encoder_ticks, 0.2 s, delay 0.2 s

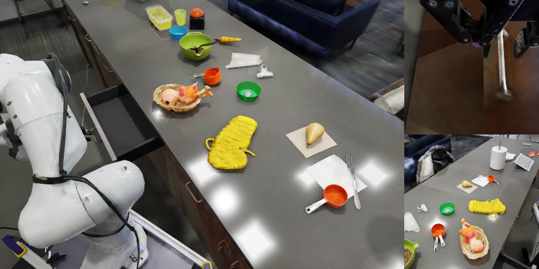R joints 62 51 18 -103 -73 105 65, 286 490 -95, 73 -36 -58, 52 -27 81, 38. Camera -54 -322 781, 55 30 -78, 48 -87 0
2751,2632,2256,878,1219,3242,2792,38

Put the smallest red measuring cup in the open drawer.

2623,2368,2313,683,1269,3369,2600,38
